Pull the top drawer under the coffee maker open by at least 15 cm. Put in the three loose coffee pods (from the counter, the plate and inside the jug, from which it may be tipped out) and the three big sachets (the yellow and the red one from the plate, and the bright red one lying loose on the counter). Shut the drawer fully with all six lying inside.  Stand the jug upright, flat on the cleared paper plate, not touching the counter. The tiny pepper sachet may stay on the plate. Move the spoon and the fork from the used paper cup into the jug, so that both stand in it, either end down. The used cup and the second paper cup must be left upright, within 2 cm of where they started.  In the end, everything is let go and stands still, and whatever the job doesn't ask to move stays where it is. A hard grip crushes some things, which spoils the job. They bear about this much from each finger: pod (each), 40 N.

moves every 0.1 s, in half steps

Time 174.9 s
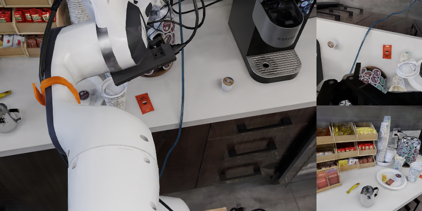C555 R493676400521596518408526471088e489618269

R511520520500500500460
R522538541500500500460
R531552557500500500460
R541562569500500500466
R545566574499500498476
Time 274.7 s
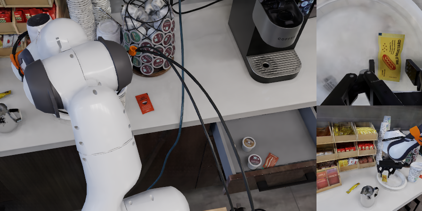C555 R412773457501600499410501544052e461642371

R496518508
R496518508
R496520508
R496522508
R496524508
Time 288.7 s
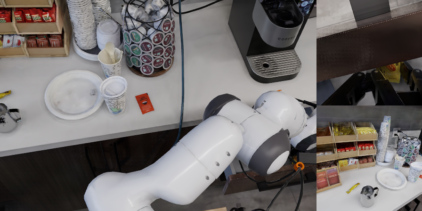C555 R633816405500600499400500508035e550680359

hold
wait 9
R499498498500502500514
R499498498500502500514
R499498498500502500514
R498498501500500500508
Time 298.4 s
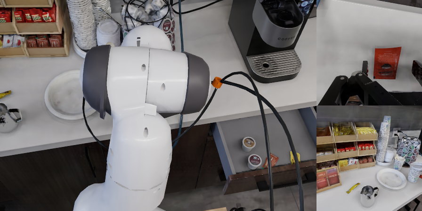C555 R491767436490595529406500466070e495619350

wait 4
R499504504
R498510507
R497514511
R497518516
R495524518
R495528523
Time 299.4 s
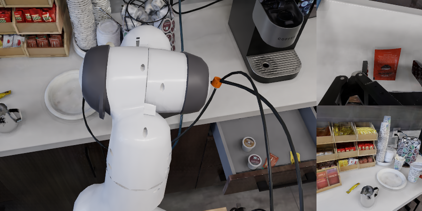C555 R491767436490595529406500466070e495619351

R494530527
R495532531
R495534531
R497530528
R497532528
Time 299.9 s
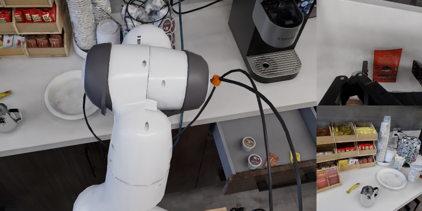C555 R490770437489595528406499466070e495621353

R498532528
R498534528
R498536528
R498538526
R500540525
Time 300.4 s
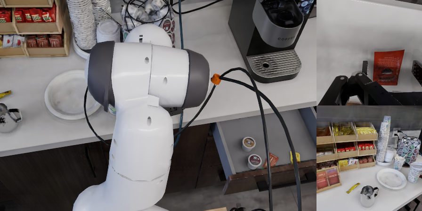C555 R490773438489595528406499466070e496623356

R499540523
R501540523
R500540521
R500540521
R500540521
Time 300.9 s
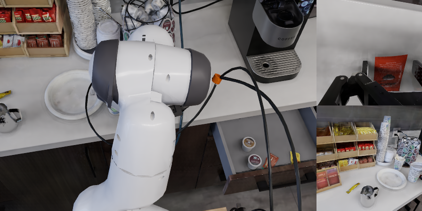C555 R490776439489595528406499467070e497625359

R500500500500500500500
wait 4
R499500498
R499498498502500499500
R499498498502500499460
R500498500502500499460
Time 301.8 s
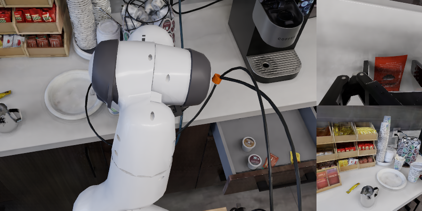C555 R490775439490595528406500466063e497625359

R499498503502500499460
R498502501501500502460
R502506499500500500460
R504506499500500500460
R502506499500500500460
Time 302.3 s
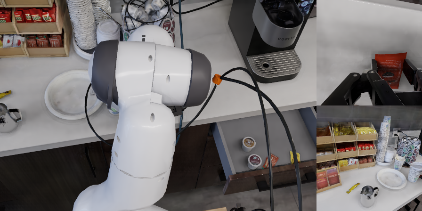C555 R490775439489595528406500466045e497624358

R500506500500500500460
R500506500
R500506500
R500506500
R500506500
R501482497
R502458493
R506412487
R507370481
R505378482
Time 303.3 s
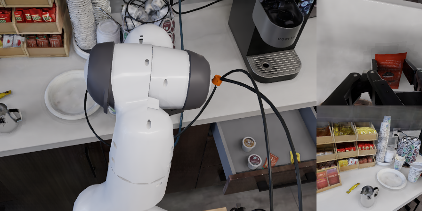C555 R490768438489595529406500466044e496621353

R503402482
R500438481
R499466484
R498478488
R498480492
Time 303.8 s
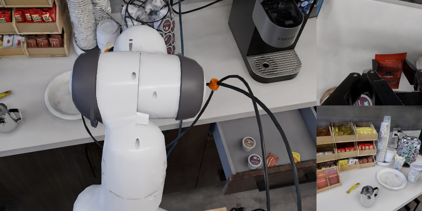C555 R491761436490595529406500466044e492616345

R497480497
R496482499
R496488499
R496494499
hold
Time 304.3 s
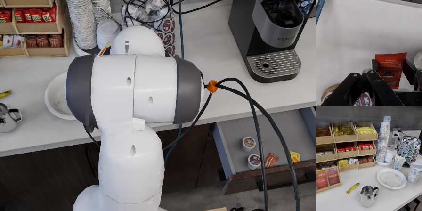C555 R491758436489595528406500466044e491614342

hold
R500504500
R501504502
R501504502
R499504504
R499504504
R499504504
R499504504
R499504504
R499504504
R499502504
R499502504
R501500504
R502500506
R502500506
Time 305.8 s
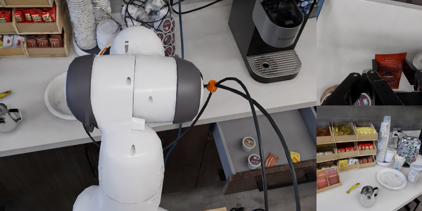C555 R490758436489595528406499466044e491614342

R501500504
hold
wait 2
R528486495502494499490
R553472489502490499490
R575462484500486500490
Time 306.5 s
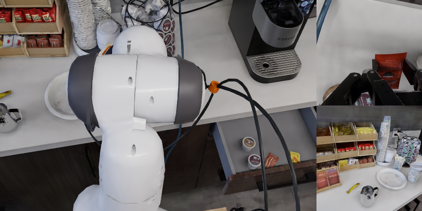C555 R494758436490595529407501464044e492614342

R586460474499482503490
R586460468499480503490
R584464462499480503490
R584474460499478503490
R583480458499478503490
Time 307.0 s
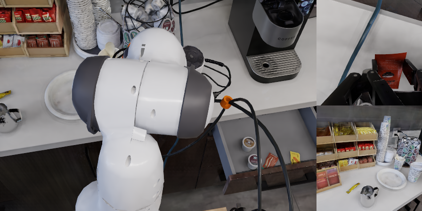C555 R512754432487595527411501455044e495613337

R581486459499480504490
R582490461499480504490
R581494463499480504490
R579496466499478504490
R580502468499478504490
